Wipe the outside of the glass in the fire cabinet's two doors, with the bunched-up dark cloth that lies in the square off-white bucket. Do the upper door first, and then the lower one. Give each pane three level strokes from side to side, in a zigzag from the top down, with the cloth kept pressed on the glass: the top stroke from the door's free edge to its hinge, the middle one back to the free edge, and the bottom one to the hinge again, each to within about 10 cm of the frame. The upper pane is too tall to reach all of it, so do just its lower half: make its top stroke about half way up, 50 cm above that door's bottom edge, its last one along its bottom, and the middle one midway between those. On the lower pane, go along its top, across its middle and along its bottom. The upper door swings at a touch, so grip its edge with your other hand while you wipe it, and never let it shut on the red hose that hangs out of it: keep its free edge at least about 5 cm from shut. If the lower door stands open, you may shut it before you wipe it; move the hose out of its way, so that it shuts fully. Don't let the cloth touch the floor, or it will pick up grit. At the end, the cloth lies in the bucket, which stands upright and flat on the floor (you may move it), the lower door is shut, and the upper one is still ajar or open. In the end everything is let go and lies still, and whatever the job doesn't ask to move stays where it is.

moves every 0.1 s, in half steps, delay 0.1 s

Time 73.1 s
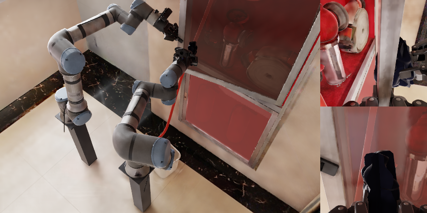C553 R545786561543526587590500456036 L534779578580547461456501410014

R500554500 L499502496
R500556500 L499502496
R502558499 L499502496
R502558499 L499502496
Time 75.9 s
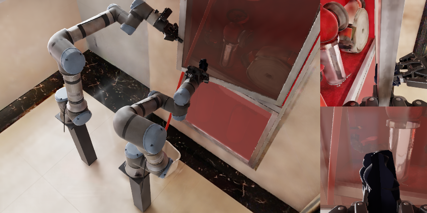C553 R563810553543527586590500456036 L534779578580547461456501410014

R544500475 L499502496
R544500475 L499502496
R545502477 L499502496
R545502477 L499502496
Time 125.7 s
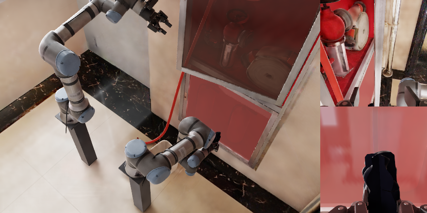C553 R607987547561528574577500436036 L515768587579547461456500410066

R540494470
R542494472
R542494472
R542494472
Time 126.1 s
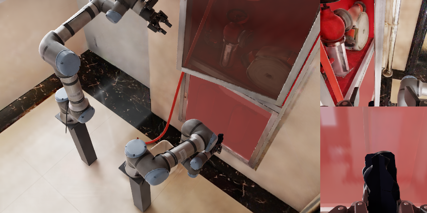C553 R612987543561528574577500436036 L515768587579547461456500410066

R540494470
R540494470
R540494470
R540496470
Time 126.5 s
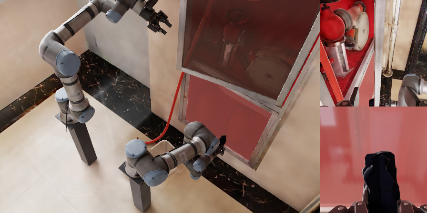C553 R616987540561528574577500436036 L515768587579547461456500410066

R540496470
R542496472
R542494472
R540494470
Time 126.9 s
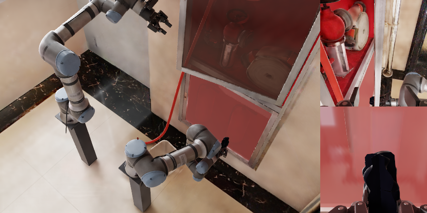C553 R621987536561528574577500436036 L515768587579547461456500410066

R542494469
R542494469
R542494469
R540494470
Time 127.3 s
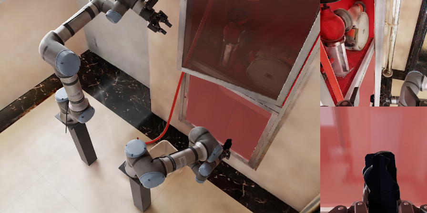C553 R625987532561528574577500436036 L515768587579547461456500410066

R540494470
R540494470
R542496472
R542496472
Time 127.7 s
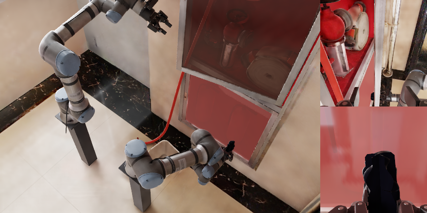C553 R630986528561528574577500436036 L515768587579547461456500410066

R542496469
R540496470
R539498469
R539498469
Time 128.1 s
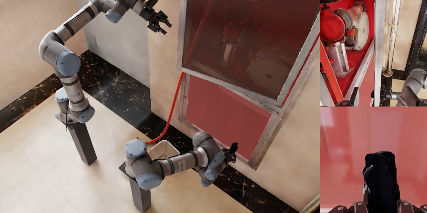C553 R635986525561528574577500436036 L515768587579547461456500410066

R539498469
R539498469
R539498469
R539498469
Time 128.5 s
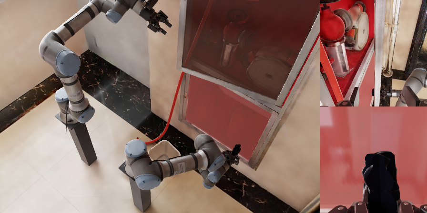C553 R639986521561528574577500436036 L515768587579547461456500410066

R539500469
R538500470
R530500476
R514494479
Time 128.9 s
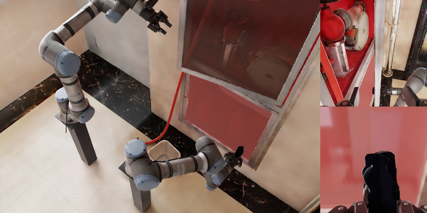C553 R644986517561528574577500436036 L515768587579547461456500410066

R501492482
R489488480
R485486481
R483482482
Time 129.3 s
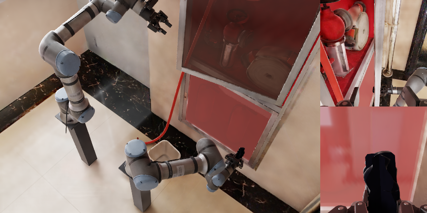C553 R645986515561528574577500436036 L515768587579547461456500410066

R485482484
R486484486
R487484487
R488486489
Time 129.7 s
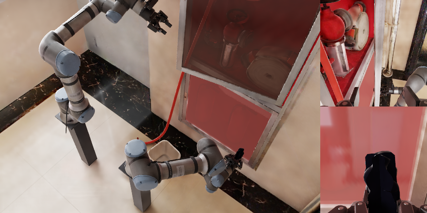C553 R643984513561528574577500436036 L515768587579547461456500410066

R488486489
R490488490
R491488492
R494490492
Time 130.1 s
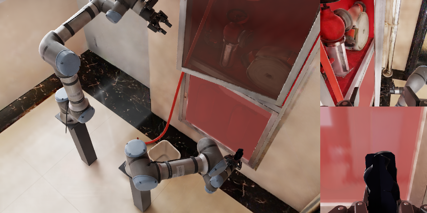C553 R641983511561528574577500436036 L515768587579547461456500410066

R494490492
R495490494
R495490494
R495490494
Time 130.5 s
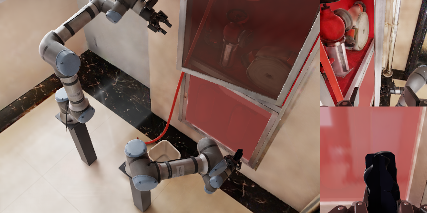C553 R640983510561528574577500436036 L515768587579547461456500410066

R496490495
R496492495
R496492495
R496492495
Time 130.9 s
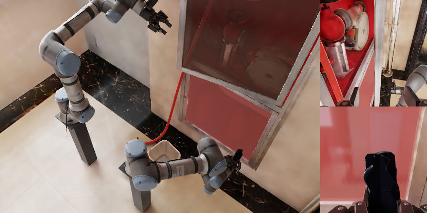C553 R639982509561528574577500436036 L515768587579547461456500410066

R495492497
R495490497
R495490497
R496490495
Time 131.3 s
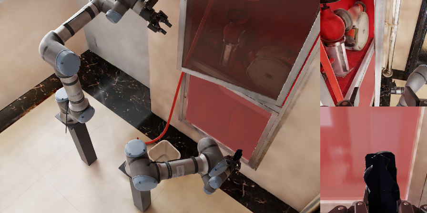C553 R639982509561528574577500436036 L515768587579547461456500410066

R498492497
R499494498
R500494500
R500494500
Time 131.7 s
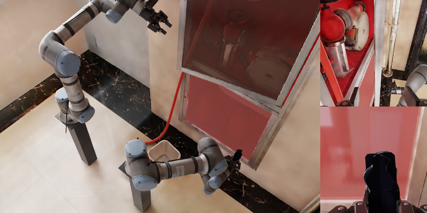C553 R638982508561528574577500436036 L515768587579547461456500410066

R502494499
R502496499
hold
hold
R497502502498500501490
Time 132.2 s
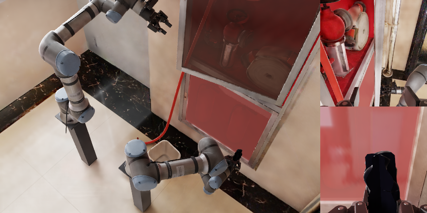C553 R638981508561527574577500436036 L515768587579547461456500410066

R486504508493498503490
R468506518486498508490
R446508528477496513490
R419508534468494515490
R393508532461490518490
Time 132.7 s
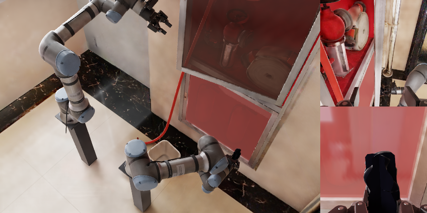C553 R635981510560533573578499437036 L515768587579547461456500410066

R366504528452486520490
R342500516446482522490
R323492503441480522490
R311484487438476521490
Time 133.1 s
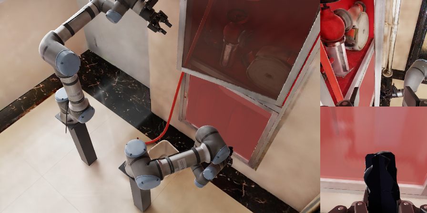C553 R621982513553551568581494442036 L515768587579547461456500410066

R305476471439474520490
R313468458443474518490
R328466451448474516490
R354466452456478512490
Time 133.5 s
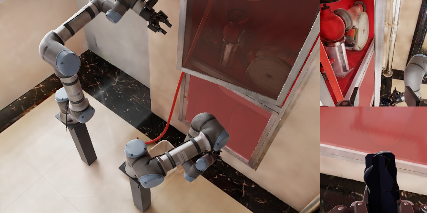C553 R598979511541570558587488452036 L515768587579547461456500410066

R391474459466482509490
R429482472478488507490
R458490482488494504490
R478496492493496503490
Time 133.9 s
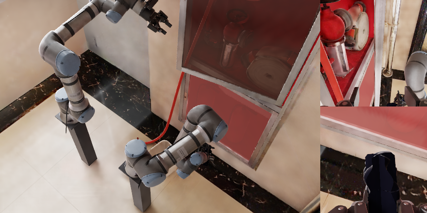C553 R584975506534580549591485462036 L515768587579547461456500410066

R489500496
R494502499
R497502500
R489506509498496501490
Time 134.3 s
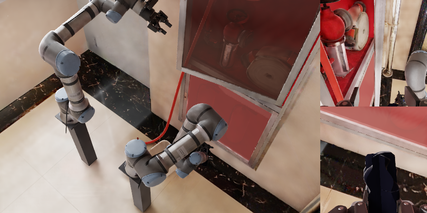C553 R582975505533581548592485463036 L515768587579547461456500410066

R464514532494486502490
R426526564487470506490
R377542596476450509490
R326556619466432512490
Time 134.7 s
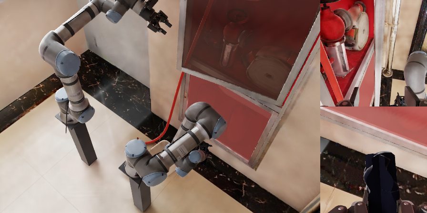C553 R578976509529583548594485469036 L515768587579547461456500410066

R282564625459414512490
R321552597466430509490
R301552584462422507490
R289550566461416506490
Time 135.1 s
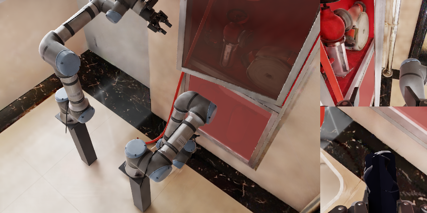C553 R556983523511591541599488500036 L515768587579547461456500410066

R269550551457406504490
R266548531454402501490
R284540511456406499490
R320532495463420499490
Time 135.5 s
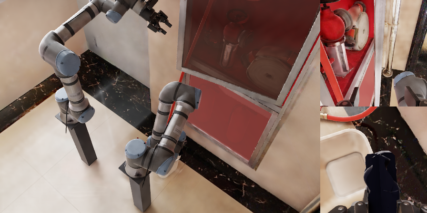C553 R529989530497597525592493538036 L515768587579547461456500410066

R368522488472438497490
R414514489482460499490
R453508492489478499490
R476504496494488499490
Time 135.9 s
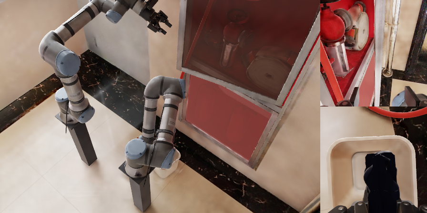C553 R511992530492599511578499563036 L515768587579547461456500410066

R489502499
R496500501
hold
hold
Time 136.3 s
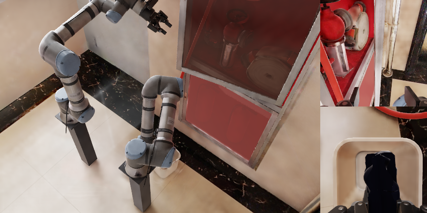C553 R509992529492599509575500566036 L515768587579547461456500410066

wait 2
R500512500
R500524500
R500536500
R502546499
R502550499
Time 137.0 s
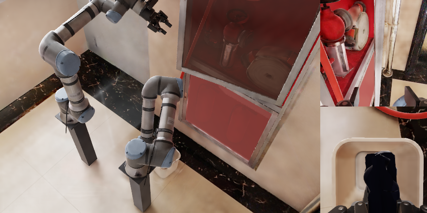C553 R509994529492599509575500566036 L515768587579547461456500410066

R502552499
R502552499
R502542499
R499542498
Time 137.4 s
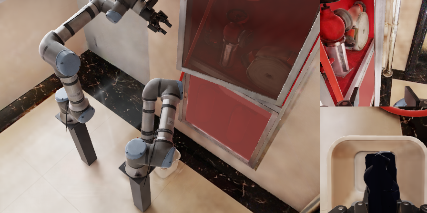C553 R509999529492599509575500566036 L515768587579547461456500410066

R499542498
R499546498
R499550498
R500550500
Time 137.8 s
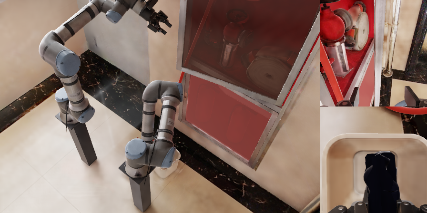C553 R509999529492599509575500566036 L515768587579547461456500410066

R502552499
R502552499
R500542497
R500542497
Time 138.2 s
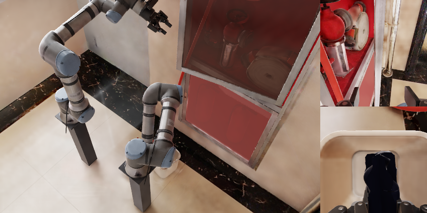C553 R509999530492599509575500566036 L515768587579547461456500410066

R500544497
R500546497
R500550497
R502550499
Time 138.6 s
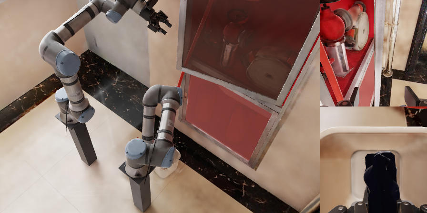C553 R509999529492599509575500566036 L515768587579547461456500410066

R502552499
R502552499
R500542497
R500542497
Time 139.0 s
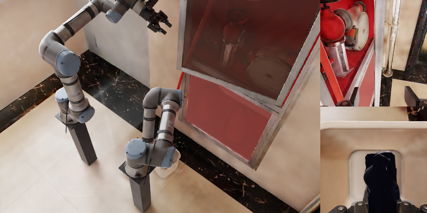C553 R509999530492599509575500566036 L515768587579547461456500410066

R499544496
R500546497
R500550497
R500552497
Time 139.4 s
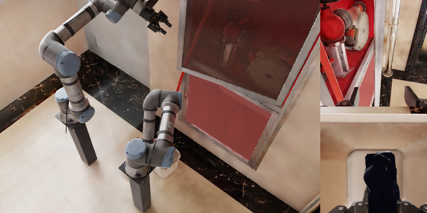C553 R509999530492599509575500566036 L515768587579547461456500410066

R500552497
R499550496
R499542496
R499540496
